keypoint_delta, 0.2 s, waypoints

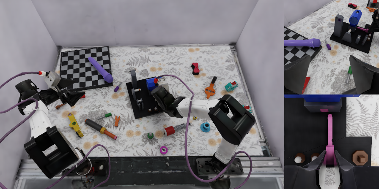R 78 923 496, -16 72 68, 97 -1 24, 14. L -301 727 479, 75 9 65, 65 -1 -76, 78. Camera 963, -2 86 51, 100 2 0

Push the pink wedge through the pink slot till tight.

R494500501510497504483498498 L500500500500500500500500500
